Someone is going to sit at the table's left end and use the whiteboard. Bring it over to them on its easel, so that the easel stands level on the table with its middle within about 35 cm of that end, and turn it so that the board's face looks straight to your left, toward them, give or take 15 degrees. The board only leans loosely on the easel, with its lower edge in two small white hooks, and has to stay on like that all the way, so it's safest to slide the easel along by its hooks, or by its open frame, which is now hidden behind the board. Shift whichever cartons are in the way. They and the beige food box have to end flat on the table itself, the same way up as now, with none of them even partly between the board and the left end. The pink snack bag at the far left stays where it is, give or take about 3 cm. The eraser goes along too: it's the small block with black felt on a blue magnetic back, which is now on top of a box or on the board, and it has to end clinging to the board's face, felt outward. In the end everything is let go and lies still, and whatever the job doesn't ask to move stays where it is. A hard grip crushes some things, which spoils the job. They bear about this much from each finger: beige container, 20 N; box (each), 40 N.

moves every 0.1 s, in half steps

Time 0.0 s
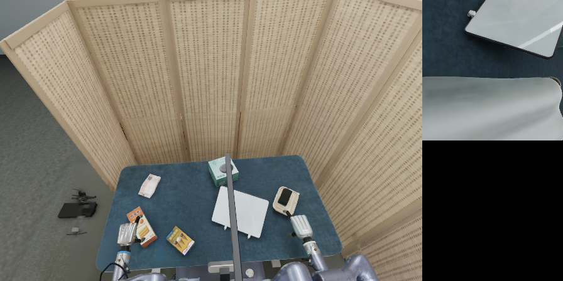C548 R595781355445577533487453587100e625710283 L403774348539578549485453587098e388703270

L512510499498506504500
L524520497494512508500
L544534499489520513500
L554542497485524519500
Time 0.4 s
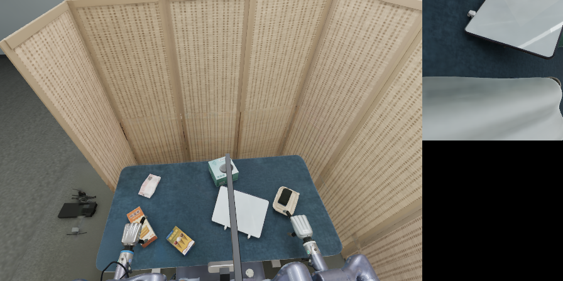C548 R595781355445577533487453587100e625710283 L408778347536584541497457590098e388703273

L538528498489516509500
L538528498491516510500
L546538497489522517500
L542530496489518509500
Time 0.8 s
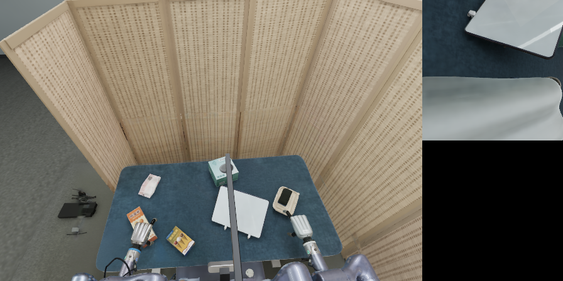C548 R595781355445577533487453587100e625710283 L417785347533589530513464592098e388703277

L542530496489518509500
L550540497487522517500
L542530498489518511500
L542530496489518509500
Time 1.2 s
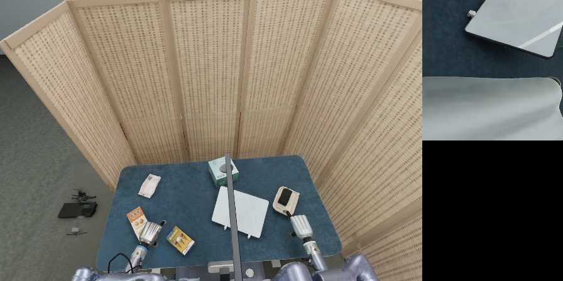C548 R595781355445577533487453587100e625710283 L425791347527594520528473592098e389704282

L548540497487522517500
L542530496489516509500
L542530496489516509500
L544536497487520515500
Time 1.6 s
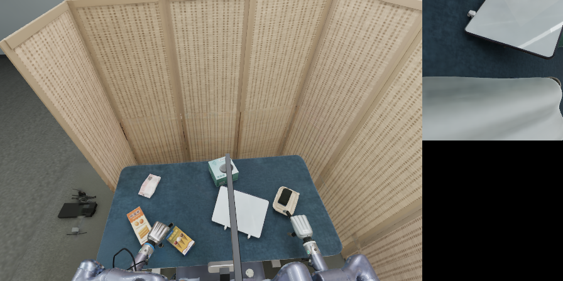C548 R595781355445577533487453587100e625710283 L433798346519598510542483589098e390704287

L544528497489518509500
L534524496492514508500
L530526496491512510500
L532522496492512508500
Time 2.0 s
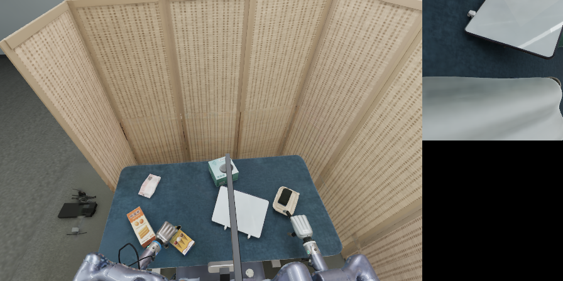C548 R595781355445577533487453587100e625710283 L439803346512599502552492585098e392705293

L526518497494510506500
L520512499496508506500
L518510499496506504500
L516508499496506502500
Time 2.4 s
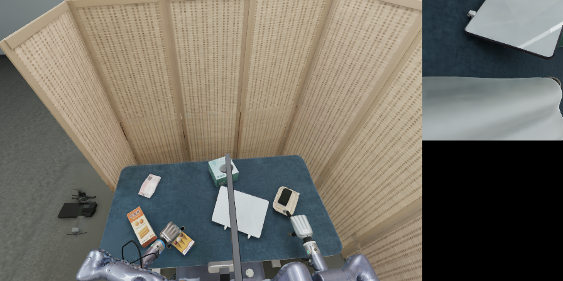C548 R595781355445577533487453587100e625710283 L443806345508600498557497582098e393706296

L516510499496506504500
L514510499496506504500
L516510499496504502500
L510506499
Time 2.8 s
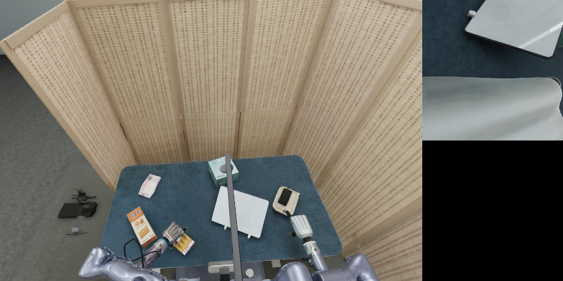C548 R595781355445577533487453587100e625710283 L445808345505600496559500580098e394706298

L506502498
L504500500
hold
L504500500
L504500498
hold
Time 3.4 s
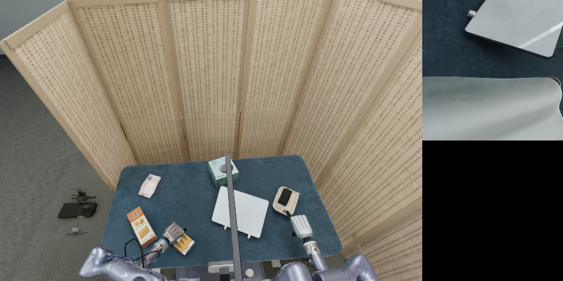C548 R595781355445577533487453587100e625710283 L446808345506600496560500580098e394706298

hold
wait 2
L500506502
L502512502
L500514502
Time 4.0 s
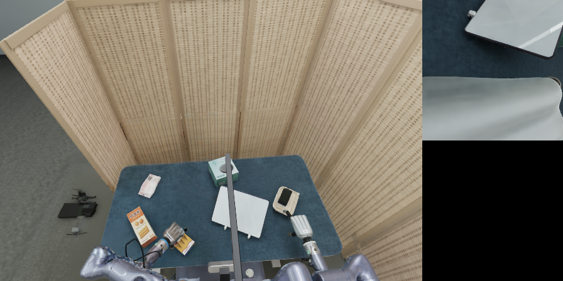C548 R595781355445577533487453587100e625710283 L446809345506600495560500580098e395708298

L500514502
L498516502
L498516500
L498516500
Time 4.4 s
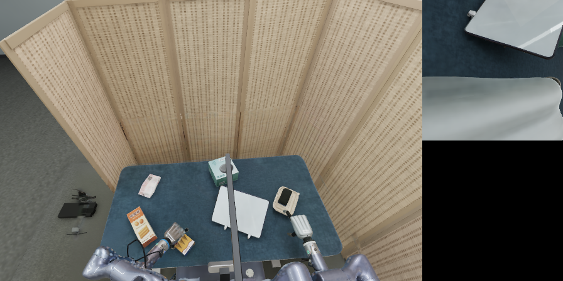C548 R595781355445577533487453587100e625710283 L446812346506600496560500580098e395710299

L498516498
L496512498
L496512498
L496514500
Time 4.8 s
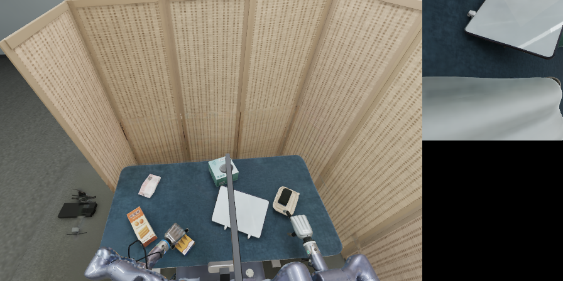C548 R595781355445577533487453587100e625710283 L446814346506600496560500580098e396712299

L498516498
L496516498
L496510498500500500474
L496502500500500500474
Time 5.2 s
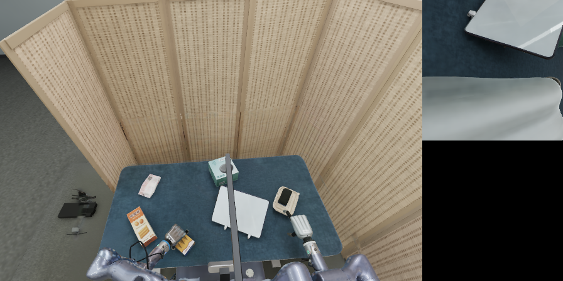C548 R595781355445577533487453587100e625710283 L447817346506600495560500580082e397714298

L496500500500500502491
L496500500
L496500500
L496500500
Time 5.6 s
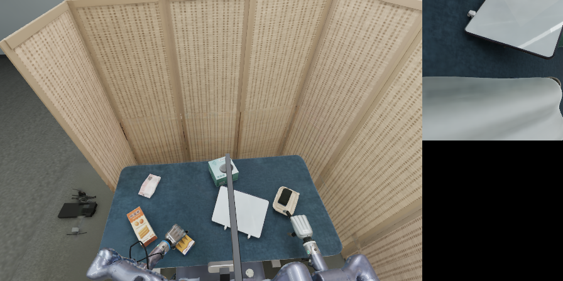C548 R595781355445577533487453587100e625710283 L447817346506600495560501580079e397714299

hold
hold
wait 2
L495488514500496500500
L494474528500492500500
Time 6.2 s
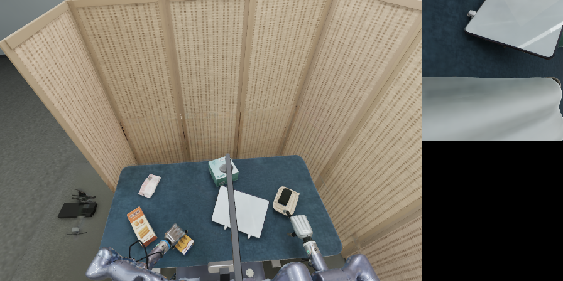C548 R595781355445577533487453587100e625710283 L445815347505600495559501581079e397713299

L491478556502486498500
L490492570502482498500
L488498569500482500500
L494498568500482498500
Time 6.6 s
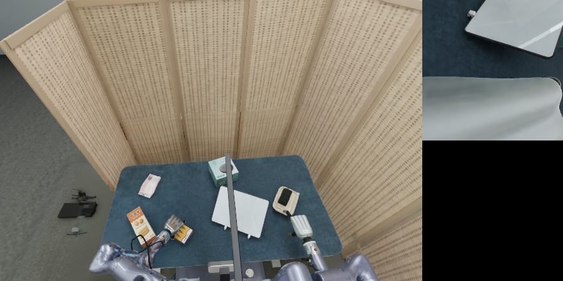C548 R595781355445577533487453587100e625710283 L443813360506600496548501587081e399712303

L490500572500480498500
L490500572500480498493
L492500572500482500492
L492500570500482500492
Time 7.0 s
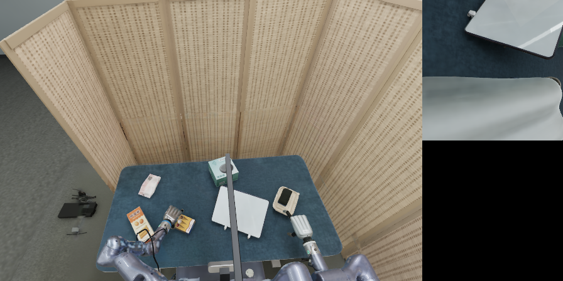C548 R595781355445577533487453587100e625710283 L439813374506600497536500593086e403713309

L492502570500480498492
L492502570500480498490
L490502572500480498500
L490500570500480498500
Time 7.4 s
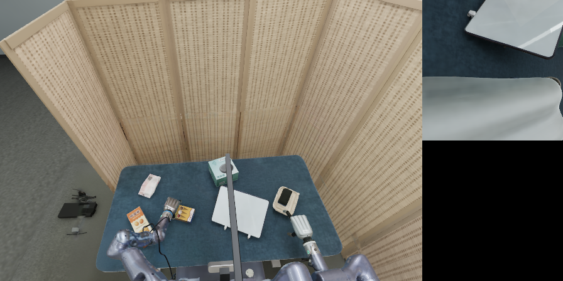C548 R595781355445577533487453587100e625710283 L436813389506600499522500597080e409714316

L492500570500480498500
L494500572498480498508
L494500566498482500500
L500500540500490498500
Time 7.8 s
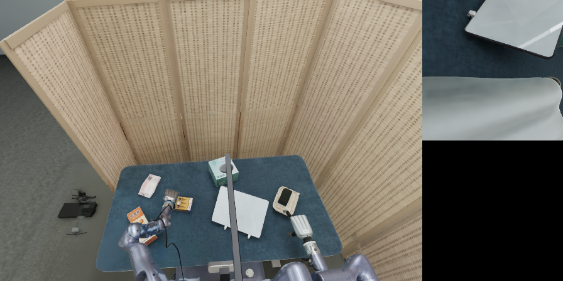C548 R595781355445577533487453587100e625710283 L433813402506600499510500600080e418716322

L502502530500492498500
L498504532500490500500
L498502534500490498500
L503504526500494498500
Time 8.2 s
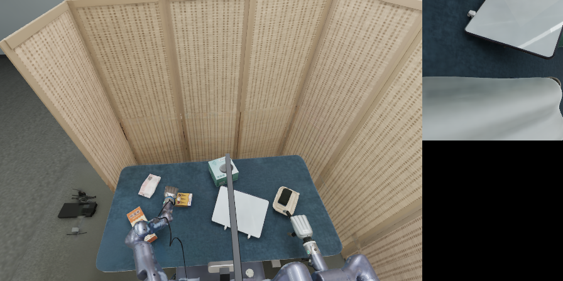C548 R595781355445577533487453587100e625710283 L432813409507600500503500600080e423717324

L501502522500494498500
L503502514
L503508510
L504512508
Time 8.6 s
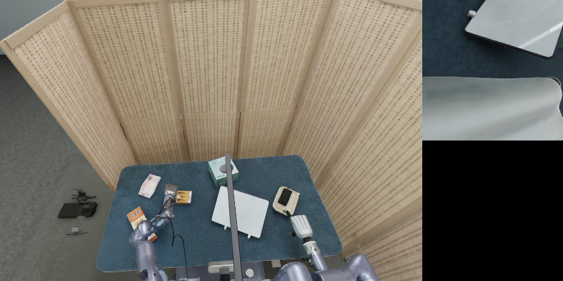C548 R595781355445577533487453587100e625710283 L432814412507600500501500600080e426719325

L504516504498498500500
L506520500
L506520496
L500500500500500500500
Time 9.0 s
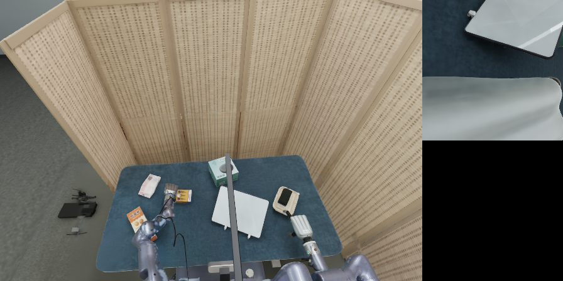C548 R595781355445577533487453587100e625710283 L432814414507600501500499600080e428721325

L500500500
L500494494
L500492496
L498494500e496494500
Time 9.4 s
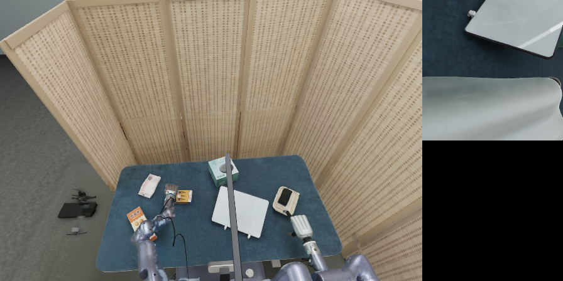C548 R595781355445577533487453587100e625710283 L432814413506600501500499600080e427720325

L496498502
hold
hold
L500500500500500498523
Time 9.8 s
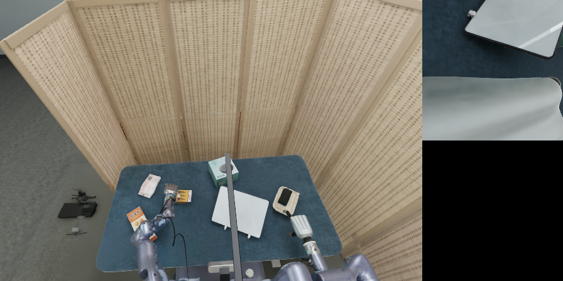C548 R595781355445577533487453587100e625710283 L432814413507600501500499600081e427720325

L500500500500500498523
L498500500500500500510
hold
hold
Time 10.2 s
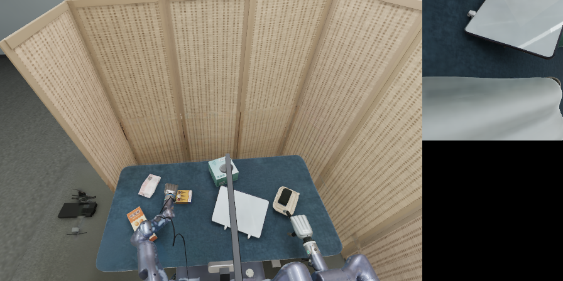C548 R595781355445577533487453587100e625710283 L432813413507600501500499600091e426719325

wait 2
L500480500
L500458500
L495452476502494498500
L493460450502488496500
